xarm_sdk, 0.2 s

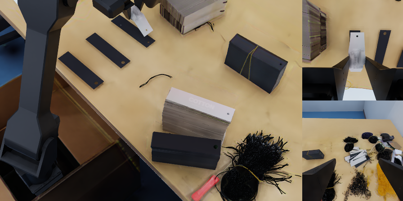R 353 -207 297, 78 0 -62, 1 -100 2, 86. L 382 367 76, -1 0 -100, -100 -7 1, 28. Camera -38 -146 725, 37 39 -84, 74 -68 0
right.set_servo_cartesian([352.6, -206.8, 297.4, 178.2, -51.6, 2.1])
right.set_gripper_position(850)
left.set_servo_cartesian([381.6, 367.1, 76.2, 179.4, 0.3, -86.2])
left.set_gripper_position(278)

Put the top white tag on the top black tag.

right.set_servo_cartesian([352.6, -206.8, 297.6, 178.2, -51.6, 2.2])
left.set_servo_cartesian([384.6, 374.1, 50.2, 179.6, 0.4, -86.3])
left.set_gripper_position(252)
